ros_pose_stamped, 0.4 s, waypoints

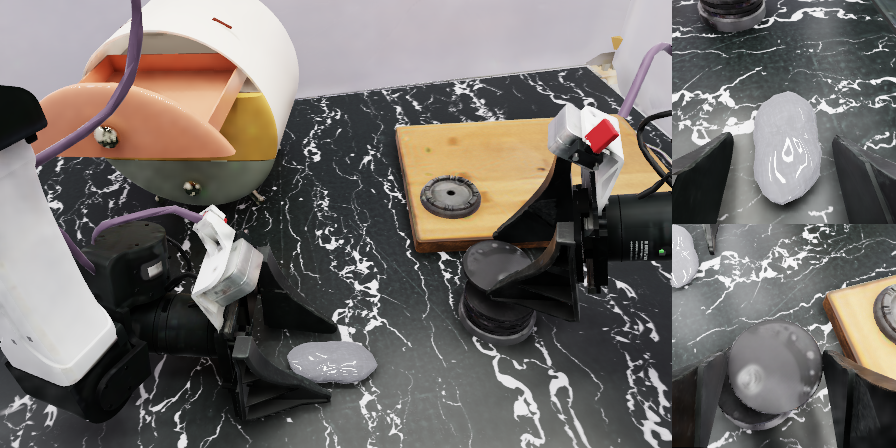R 261 -172 75, 40 87 -29, 92 -40 6, 69. L 213 20 18, -14 -99 -10, -99 14 4, 73. Camera -49 4 433, 73 -3 -68, -10 -99 -6
right_pose: {position: {x: 0.2613, y: -0.1715, z: 0.0751}, orientation: {x: -0.663, y: -0.457, z: -0.509, w: 0.306}}
right_gripper: {position: 0.0690}
left_pose: {position: {x: 0.2131, y: 0.0199, z: 0.0181}, orientation: {x: 0.496, y: -0.549, z: 0.430, w: 0.517}}
left_gripper: {position: 0.0735}

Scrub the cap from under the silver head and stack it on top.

right_pose: {position: {x: 0.2465, y: -0.1723, z: 0.0612}, orientation: {x: -0.678, y: -0.446, z: -0.482, w: 0.330}}
right_gripper: {position: 0.0554}
left_pose: {position: {x: 0.2188, y: 0.0139, z: 0.0199}, orientation: {x: 0.491, y: -0.553, z: 0.439, w: 0.510}}
left_gripper: {position: 0.0742}
